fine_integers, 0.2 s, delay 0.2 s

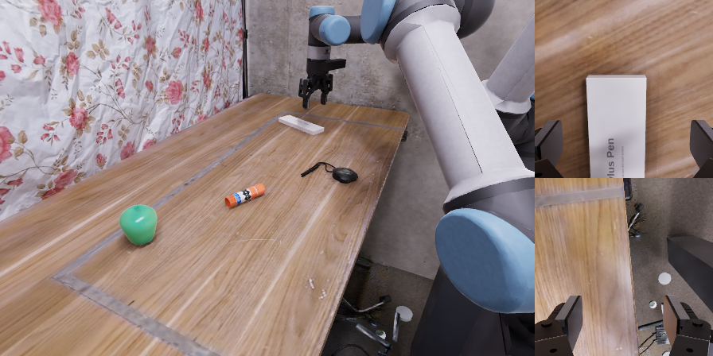R 302 -441 314, 0 0 -100, -99 12 0, 52. L 585 -358 106, 1 0 -100, 42 91 0, 80. Camera 253 705 436, 38 -78 -49, -90 -44 0
30160,-44060,31376,20859,-23418,-16,5187,58512,-35813,10565,6752,30612,-40,7979

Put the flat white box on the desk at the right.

done
